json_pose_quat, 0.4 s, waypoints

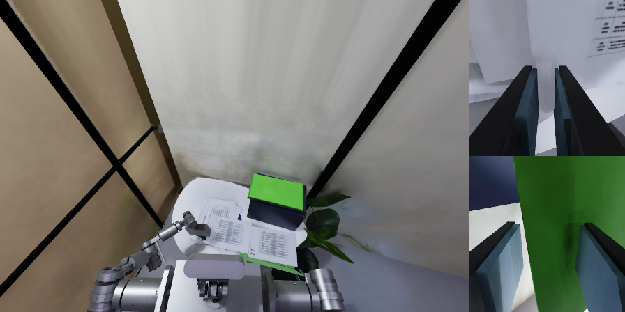R 143 -447 136, 81 55 19, -52 83 -18, 32. L 355 145 61, -14 -29 -95, -18 -93 31, 8. Camera -55 -36 1362, 67 -1 -74, 2 -100 3
{"right": {"position": [0.143, -0.447, 0.136], "rotation": [0.755, -0.240, 0.589, 0.158], "gripper": 0.032}, "left": {"position": [0.355, 0.145, 0.061], "rotation": [0.153, 0.982, -0.099, -0.057], "gripper": 0.008}}

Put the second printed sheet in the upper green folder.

{"left": {"position": [0.329, 0.040, 0.059], "rotation": [0.236, 0.964, -0.115, -0.042], "gripper": 0.000}}
